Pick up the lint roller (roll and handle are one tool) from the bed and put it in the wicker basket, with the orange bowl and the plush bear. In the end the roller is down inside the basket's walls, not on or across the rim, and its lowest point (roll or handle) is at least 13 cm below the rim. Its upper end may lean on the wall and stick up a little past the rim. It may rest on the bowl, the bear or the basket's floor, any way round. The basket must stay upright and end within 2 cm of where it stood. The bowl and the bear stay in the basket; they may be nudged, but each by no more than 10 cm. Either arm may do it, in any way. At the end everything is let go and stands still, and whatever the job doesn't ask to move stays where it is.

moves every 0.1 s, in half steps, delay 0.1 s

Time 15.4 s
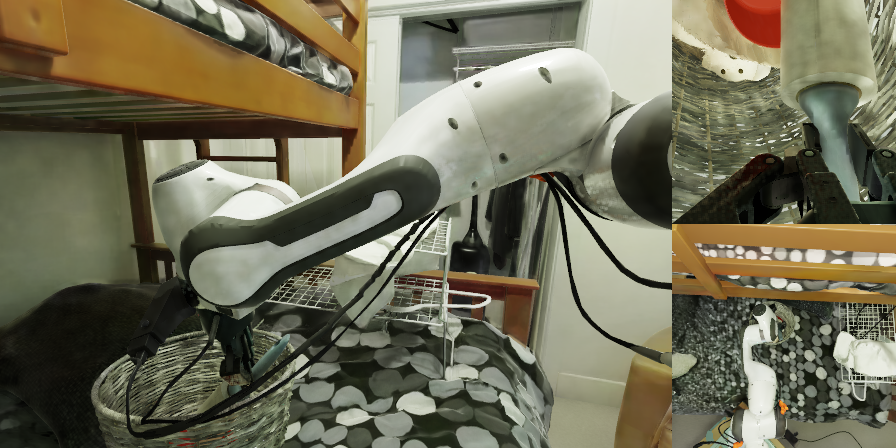C512 R468591381514597521488480597024e572502332

R474536476491490492490
R477532478491490492490
R481528476490490495490e472540481
R483524476491488496490e475532480
R485522475493488496490
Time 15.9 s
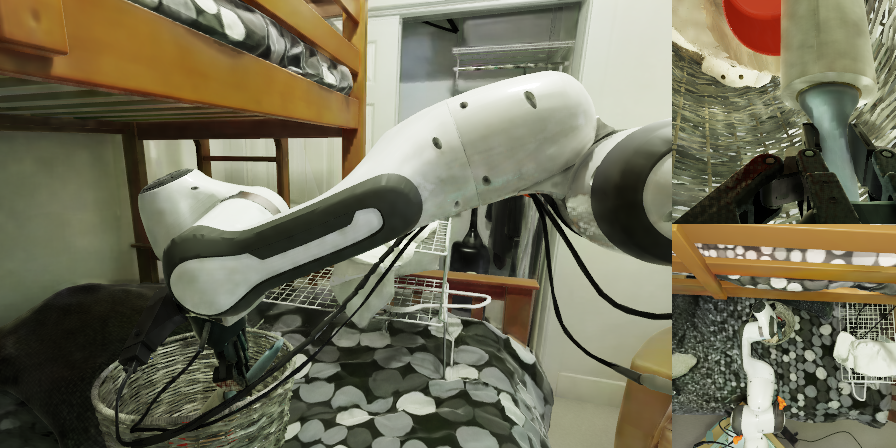C512 R467593381517596521488481597024e568507331

R484520473493488496490
R487520477493490498490
R492516486495494497490
R497508497
hold
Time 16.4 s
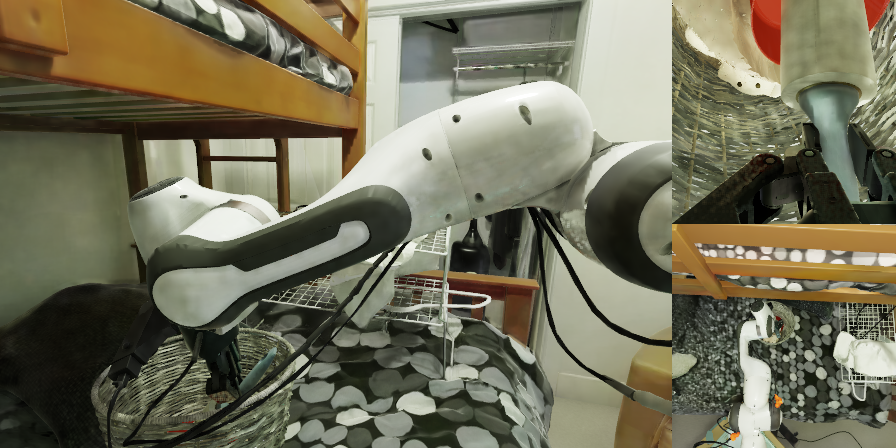C512 R465596377518597519483484597024e566510329

R503498503
R502496501
R504498499
R504498499
R504500499
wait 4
R504500499500500500537
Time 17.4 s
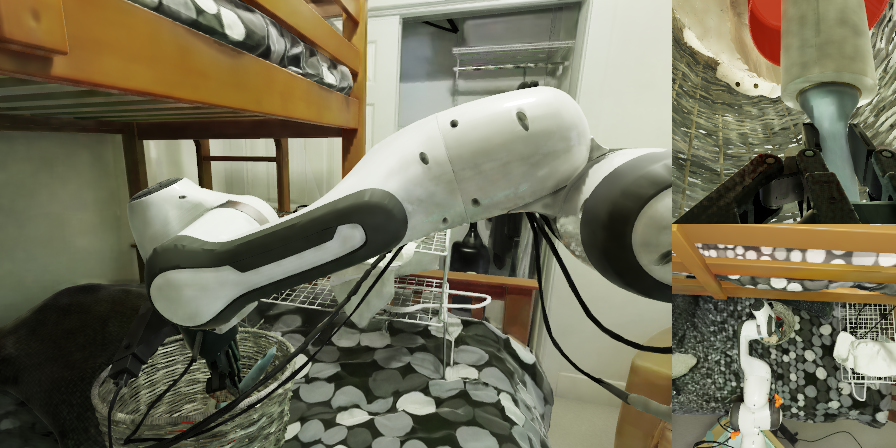C512 R465596378518597519483485597024e565511329

R504500499500500500537
R504500499500500500537
R504500499500500500528
R504500499500500500519
R504500499500500500510
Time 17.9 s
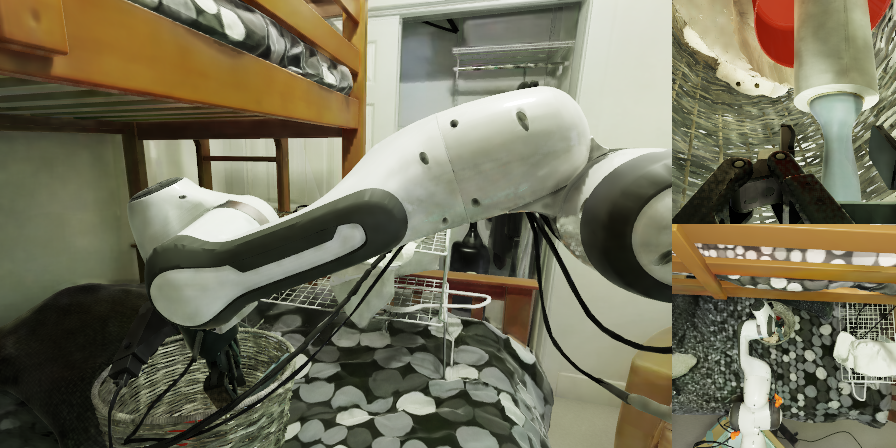C512 R465596378518597519483485597055e566511329

hold
hold
hold
hold
hold
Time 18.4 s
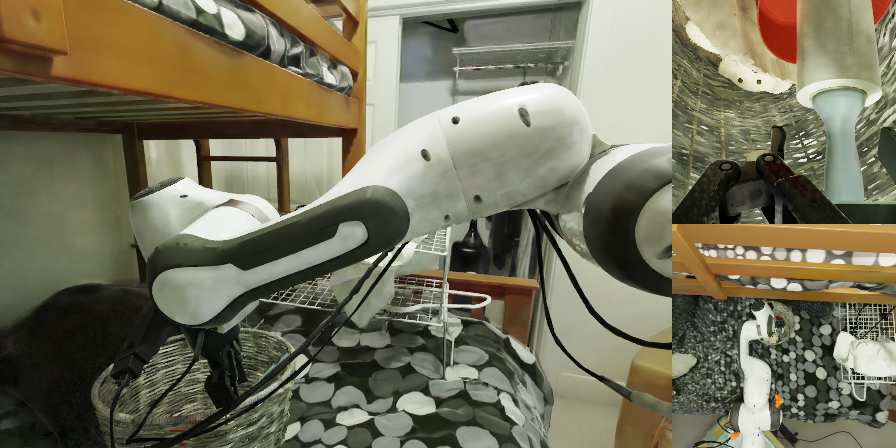C512 R465596378518597518483485597061e566510329

R496500501
R496500501
hold
R500486500500500508500
R503472497501502516500
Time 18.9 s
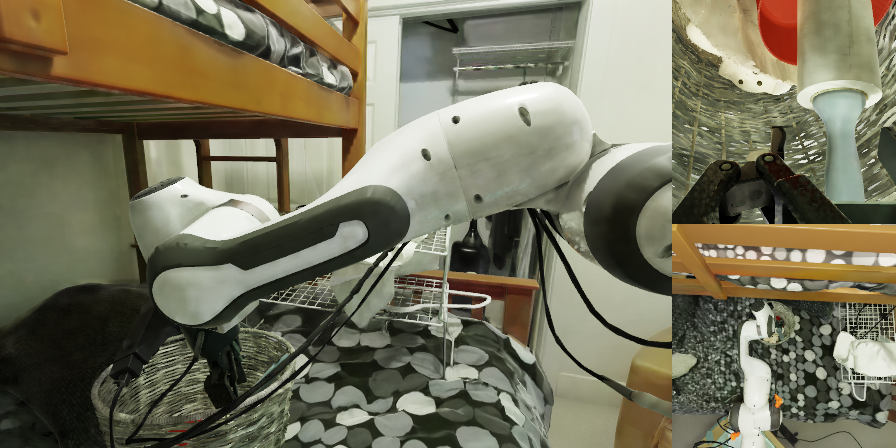C512 R465596378517597518482485597061e567509329

R514444490500502529500
R528420481500502537500
R550402473498502542500e615334458
R570394467496504543500e631336448
R593394463494504543500
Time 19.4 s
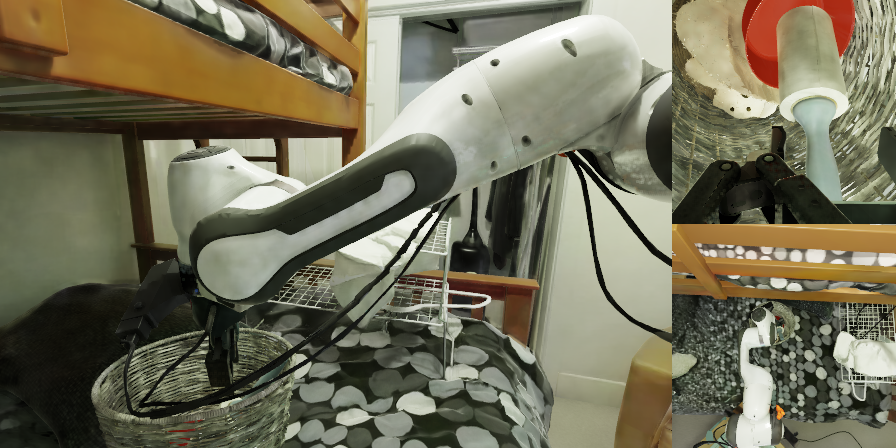C512 R462584378494598520487480597061e577493328

R607398461496502543500
R616398460495500541500
R619392464495500539500
R618386468495500533500
R614382471498500528500
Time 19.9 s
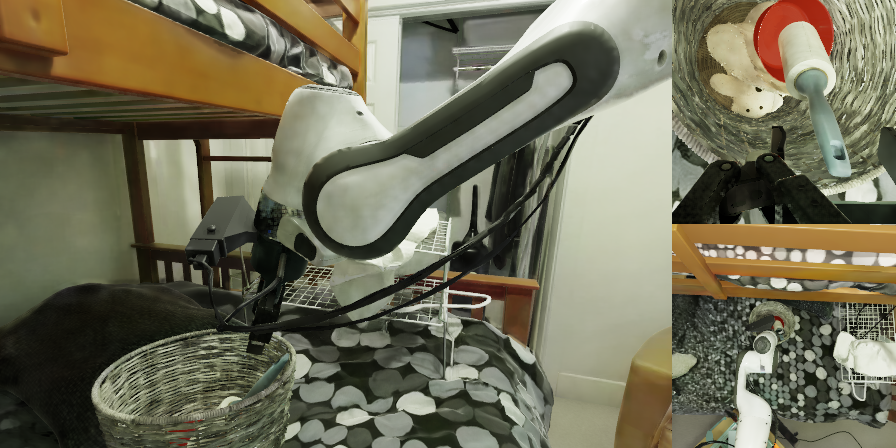C512 R476564372468593518495479598061e602471319

R581416479499498519500
R548450486499498511500
R519480494499498504500
R499496504
R490498509
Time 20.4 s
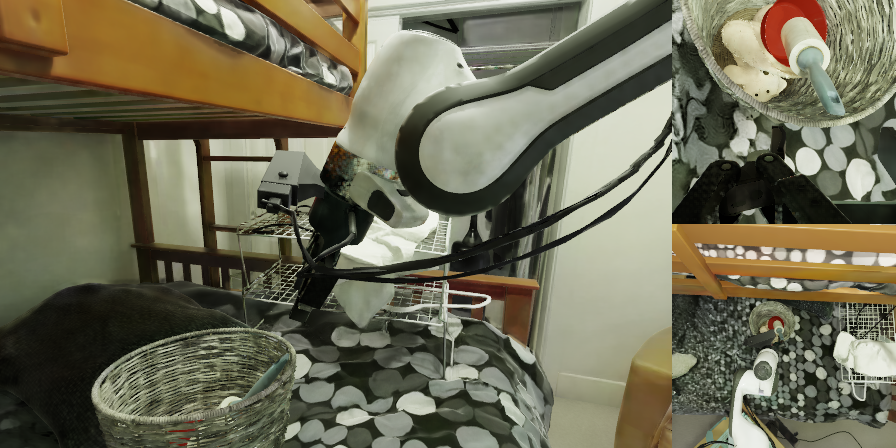C512 R490551368460590518497479598061e621463312

R486496510
R486494510
R486494510
R488496510
R488498508
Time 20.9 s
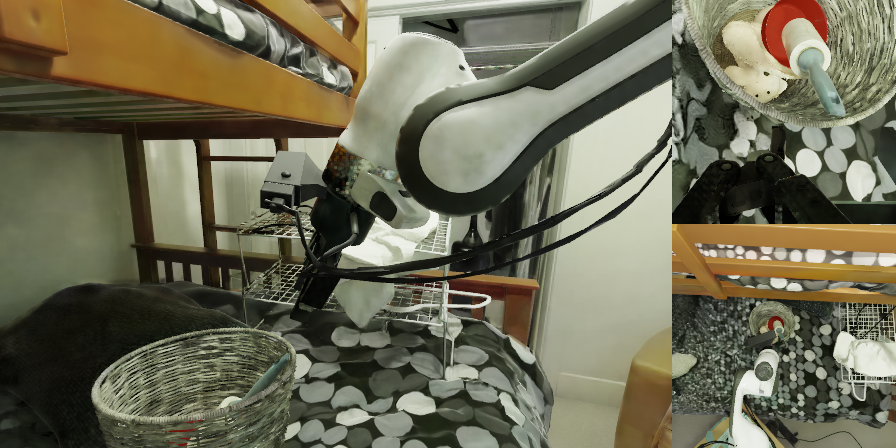C512 R489551368459589517497479598061e621463312

R490500503
R494500502
R499500498
hold
R503500497
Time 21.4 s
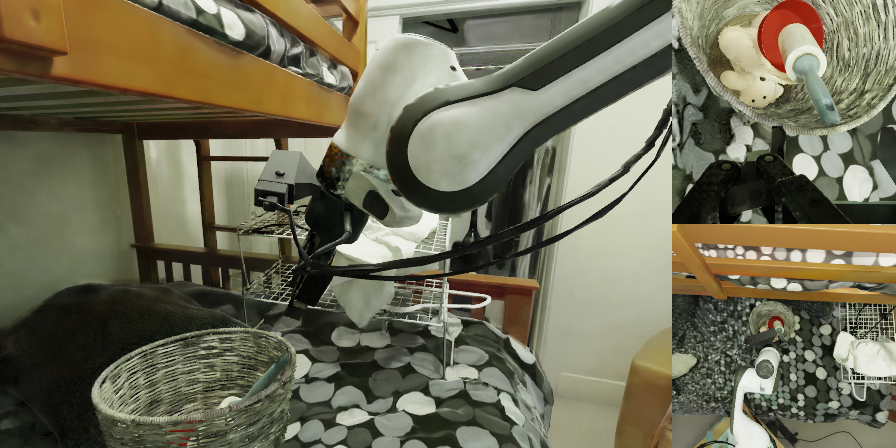C512 R488551369458589517497479598061e619463313

R505500496
R505500496
R505500496
R503498497
R503498497
R503498497
R501498498
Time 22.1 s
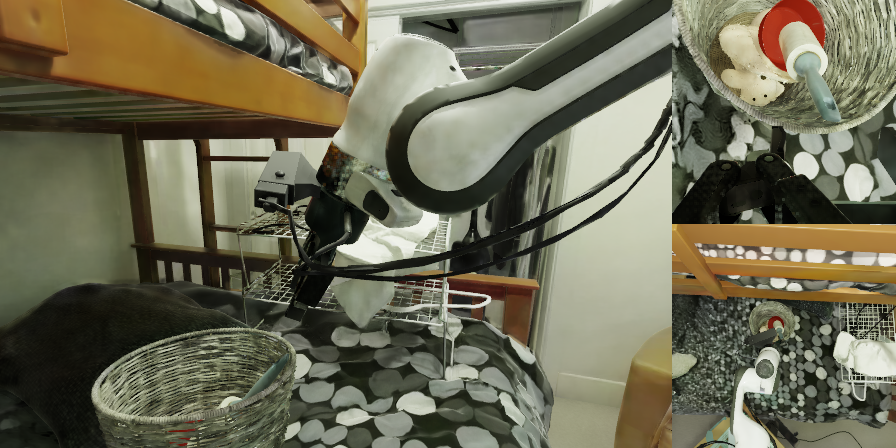C512 R488551369459589517497480598061e619463313

R501498498
R501498498
R501498498
hold
hold
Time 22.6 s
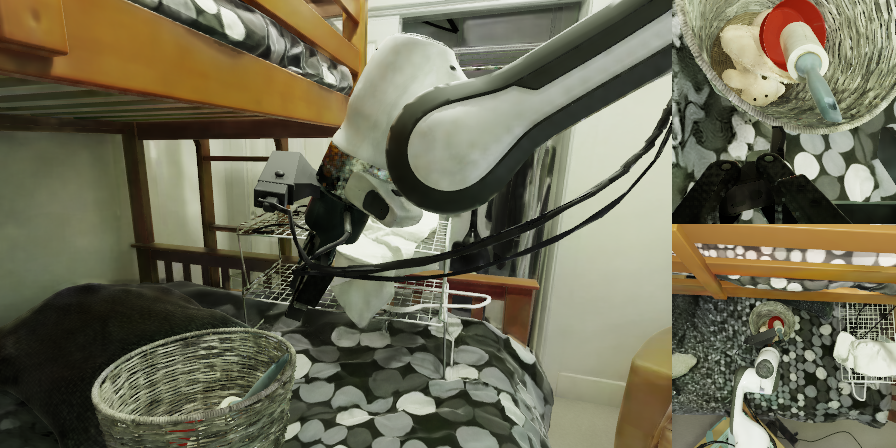C512 R488551369459589517496480598061e619463313

hold
hold
hold
hold
hold
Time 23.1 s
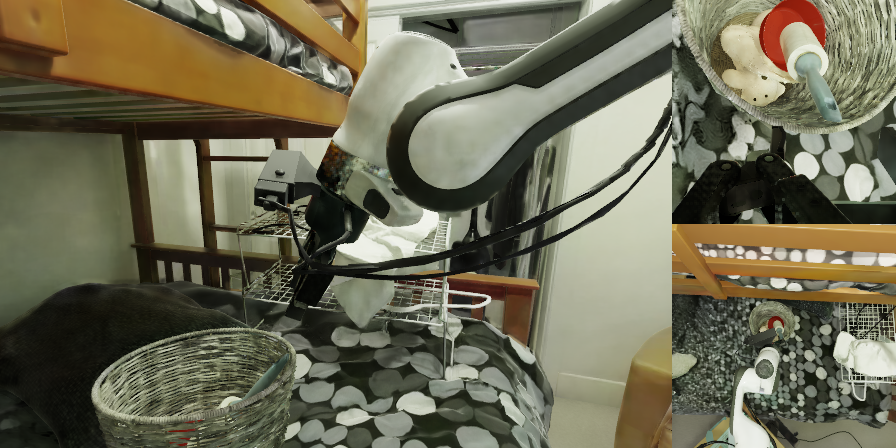C512 R488551369459589517497480598061e619463313

done
